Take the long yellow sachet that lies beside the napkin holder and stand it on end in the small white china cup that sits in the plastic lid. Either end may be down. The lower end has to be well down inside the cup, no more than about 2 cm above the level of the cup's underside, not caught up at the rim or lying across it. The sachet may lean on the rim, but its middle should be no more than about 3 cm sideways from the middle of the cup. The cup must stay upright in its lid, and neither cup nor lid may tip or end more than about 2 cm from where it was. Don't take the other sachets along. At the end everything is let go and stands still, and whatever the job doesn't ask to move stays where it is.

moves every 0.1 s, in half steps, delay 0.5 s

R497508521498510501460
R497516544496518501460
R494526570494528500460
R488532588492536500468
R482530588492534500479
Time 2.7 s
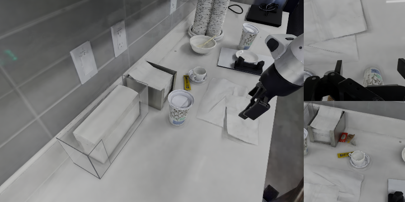C547 R572603341488597523445512418088e678502269

R479534592492536500489
R477536593490538501500
R477532587492534500500
R476534589491536498500
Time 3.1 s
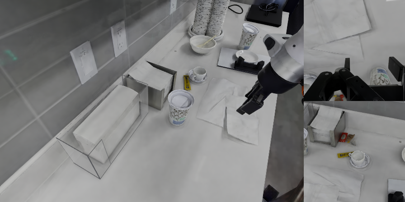C547 R573605346489597522438511423060e674501271

R474536592491538498500
R477532585492534500500
R473536588492536500500
R472540590492538500500
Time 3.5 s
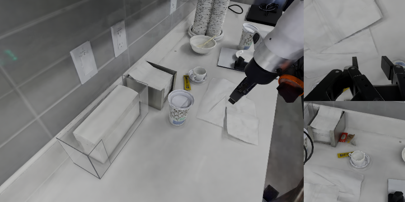C547 R572610358492598519424507435043e663498280

R473536579494534500500
R472540582492536500500
R469542587492538500500
R472536576493534498500
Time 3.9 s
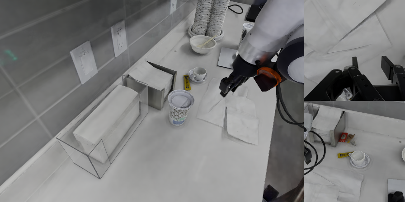C547 R570615369495599515414504449043e654497291

R469538578491536498500
R467542579489540497500
R474534565491534496500
R470538568489536497500
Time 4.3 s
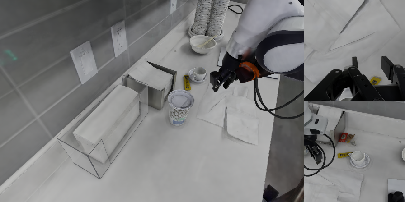C547 R567620379497599512406501465043e647499303

R465542571488542495500
R474532557490534494500
R463536557488536495500
R458538554488538495500
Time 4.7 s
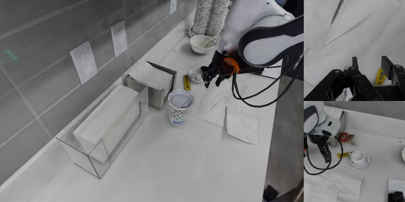C547 R563625390497600509402499483043e641502314

R464530545490532494500
R461530539493522496500
R461528531495512495500
R463524526497508495500
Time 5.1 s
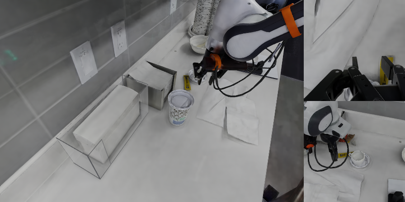C547 R559630398498600504400498501043e636507324

R469520523497504495500
R476518521498504494500
R486512516498502494500
R489510513498502492500
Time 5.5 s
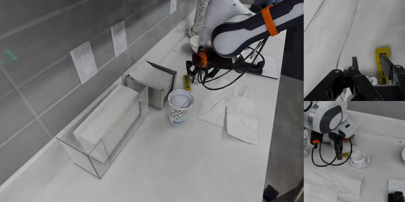C547 R553635405498600501401498514043e631513332

R491510513498502492500
R488510511500502492500
R488510511500502494500
R490510511500502494500
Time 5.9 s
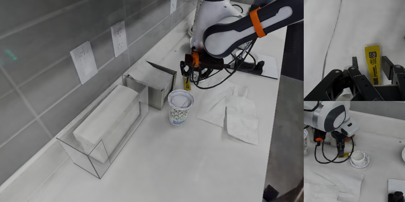C547 R548638407497600500401497516043e628517335

R496508509500502492500
R502506508500502492500
R506504507500502492500
R505504505500502494500
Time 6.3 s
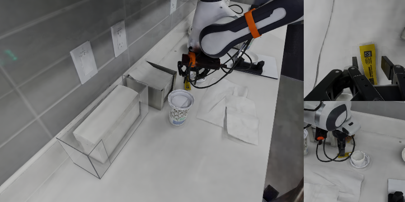C547 R546639408497600500401497516043e627519337

R507502504500502494500
R507502504500502494500
R505502503498502494500
hold
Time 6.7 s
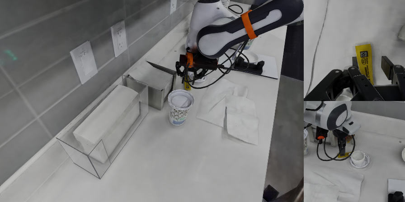C547 R544640409497600500401497516043e625520338

hold
hold
hold
hold
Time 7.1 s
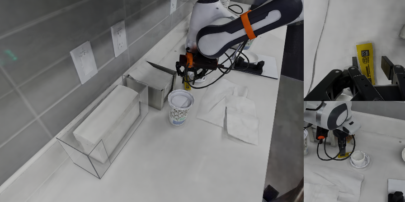C547 R545640409499600500401499516043e625521338

hold
hold
R501504498500498500500
R503510495500496500500
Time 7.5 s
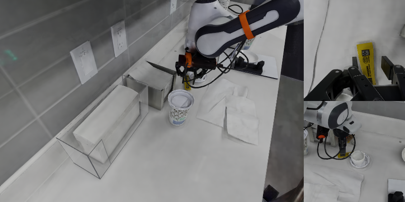C547 R545640410500600500401500517043e624521338

R502512493
R502516493500494500500
R502520493501494502500
R501518496501494502500
R501520498501494502500
R499520498503494503500
R498518499503494503500
R498520501503494503500
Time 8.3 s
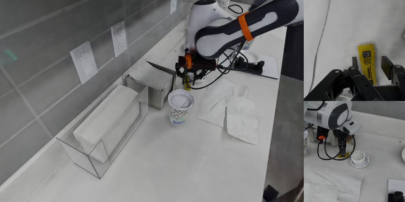C547 R545641409501600499401501516043e624522339

R498520501503496505500
R497518503503496505500
R499518502503496505500
R498516501503496505500
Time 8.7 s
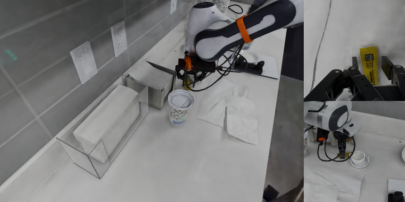C547 R546644409502600499401502516043e624523339

R498516501503496505500
R498520501503496505500
R498522501503496503500
R500526500503496503500
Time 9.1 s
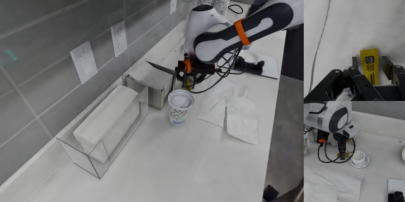C547 R545646409502600499401502515043e623524340

R500500500500500500500
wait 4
R499500498500500500460
R499500498500500500460
R499500498498500501460
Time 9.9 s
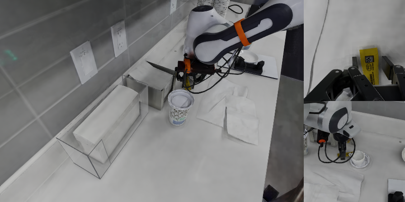C547 R545646409502600499401502515043e623524340

R501502498498500501470
R503500497498500501473
R501500498498500501473
R496498499498500501474
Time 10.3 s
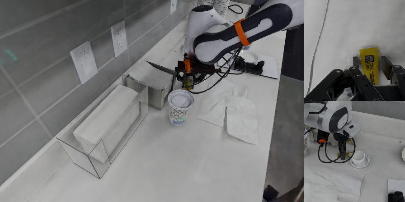C547 R545646409502600499401502515035e623524340

R488496501
R482482503
R476468504
R476442504499502502490
R478422504495504505490
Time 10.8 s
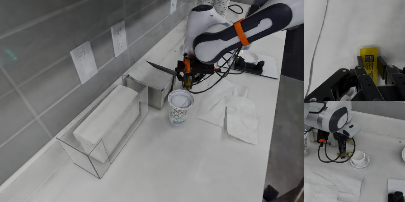C547 R545646409502600499401502515027e623524340

R484414500484512510490
R489410497471518516490
R495414497464520520490
R500418500461522523490
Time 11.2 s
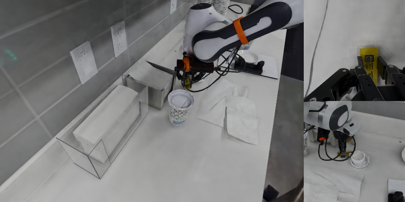C547 R544644410503600499401503515027e622524340

R501424502459522523490
R499426502459522525490
R497432505459522525490
R496438507459524525490
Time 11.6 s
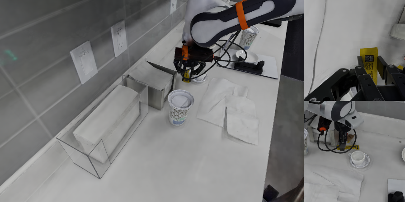C547 R542634409500600490403502522027e624523340

R497446511457524526490
R498452515457524526490
R501458518457526526490
R504462522459528523490
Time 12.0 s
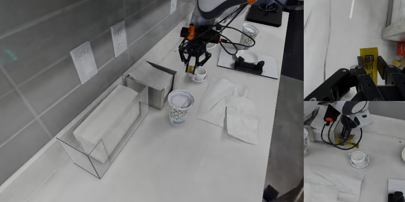C547 R544623409488595470406499535027e628523343

R506468523459528523490
R509472525458530521490
R512478528456530522490
R512482530456530522490
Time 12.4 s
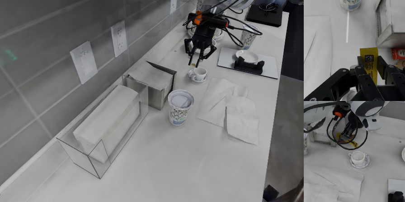C547 R546615409473584453412498547027e633525348

R507488525469522516490
R505492526473520513490
R500494523476518510490
R499492521476518510490
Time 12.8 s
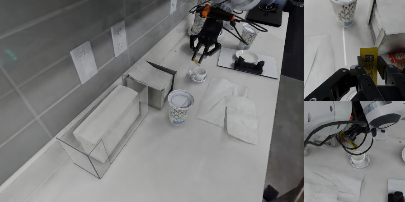C547 R549611411458569441419501558027e637529353

R501494520478516510490
R504496522480516509490
R504498522480516509490
R504498522482516509490
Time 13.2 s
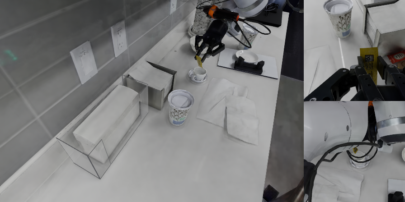C547 R552611414447555436425505566027e642534358

R501496518487512505490
R500492516491510504490
R495488514494506502490
R495486512496506501490
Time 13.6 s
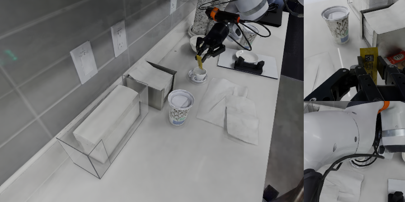C547 R553612415441546434429509570027e644537361

R495486512496506501490
R497490511496506501490
R499492511
R501496510
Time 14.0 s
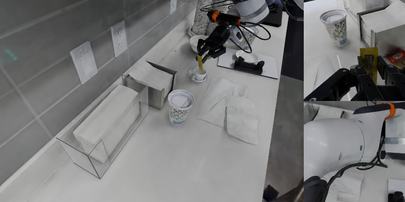C547 R554613416438541434431511572027e645539362

R500500506
R497502503
R496502501
R496502501
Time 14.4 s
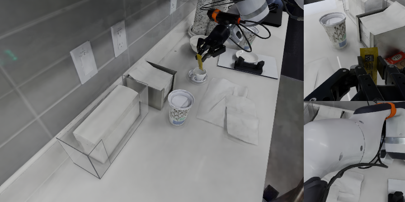C547 R553611416437540434432512572026e645539363

hold
hold
hold
R499520504
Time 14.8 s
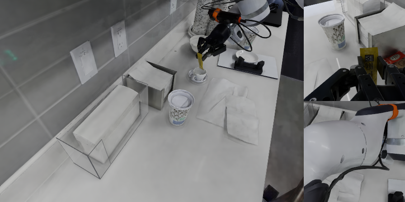C547 R553611417436539434433512573026e646540363

R502538506
R502538506
R502544506
R502544508
R502542508506498500490
R504538507506496500490
R504536507508496500490
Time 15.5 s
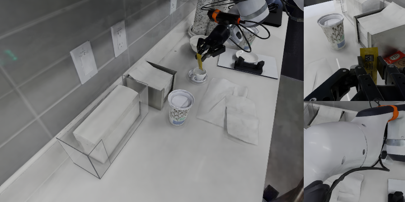C547 R553613418435539434433512573026e646541364

R503528505508496500490
R505528505508496498490
R505528503508496498490
R507530502508496498490
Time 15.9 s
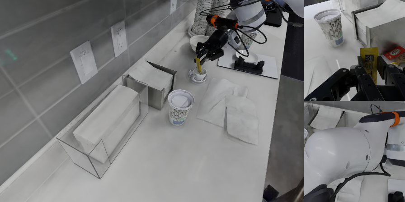C547 R553618418434537434434514574026e646544365

R507530502508496498490
R507526502510494497490
R507522502510494497490
R509518502510494497490
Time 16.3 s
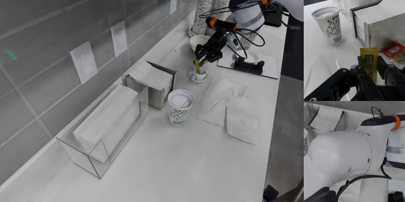C547 R553620419434537435434513574026e646546366

R508518500510494497490
R510518499509494496490
R508514498507496496490
R506510498505496497490
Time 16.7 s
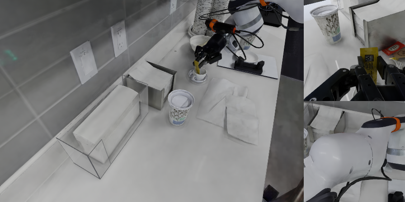C547 R553622419434536435434513574026e646547366

R504504499
hold
hold
R502498499498500501540
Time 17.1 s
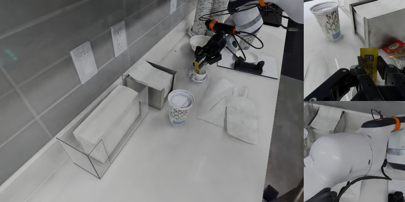C547 R553624419435538435434512574026e645548367

R502498499498500501540
R502498499498500501540
R502496499498500501540
R513482503498500501540
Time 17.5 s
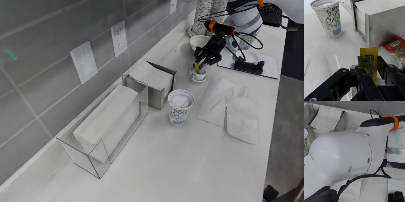C547 R553625419436540435433511573026e645548366

R524466506498500501534
R540434504498500501524
R555406498498500501514
R557394487498500501505
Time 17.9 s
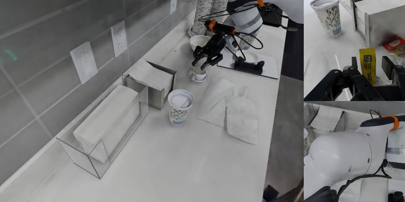C547 R554625420436541435433511573050e645548366

R552392476
R534424470495502497500
R519454468493502498500
R506480469491502498500
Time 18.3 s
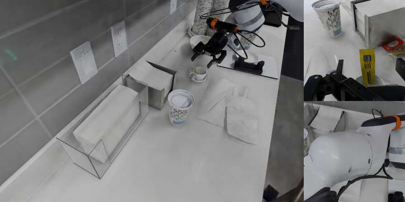C547 R556621421436540435433510573086e646546366

R503492472491502498500
R503494479492502500500
R502492483492502500500
R503488487494504500500
